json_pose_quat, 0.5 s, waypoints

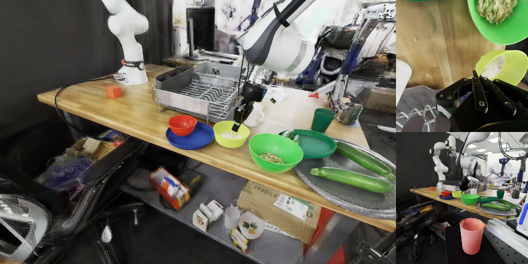R 646 124 63, 4 31 -95, -48 84 25, 4. Camera 191 520 412, 75 -40 -53, -45 -89 3
{"arm": {"position": [0.646, 0.124, 0.063], "rotation": [0.060, -0.240, 0.958, 0.148], "gripper": 0.004}}

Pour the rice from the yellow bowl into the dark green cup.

{"arm": {"position": [0.655, 0.093, 0.218], "rotation": [0.054, -0.205, 0.969, 0.129], "gripper": 0.000}}
